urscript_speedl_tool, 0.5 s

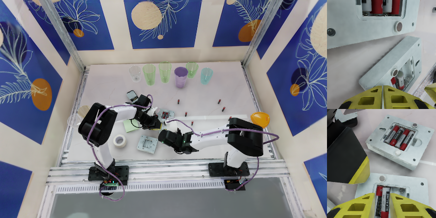R 10 905 408, -30 64 71, 95 10 31, 14. L -33 933 435, 66 74 -12, 72 -67 -15, 0. Camera 971, -1 86 52, 100 1 0

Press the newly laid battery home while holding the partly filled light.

speedl(in_tool([-0.011, 0.005, 0.017, 0.11, -0.18, -0.16]), a=5) # right
rq_move(220) # right
speedl(in_tool([0.000, 0.000, 0.000, 0.00, 0.00, 0.00]), a=5) # left
rq_move(255) # left
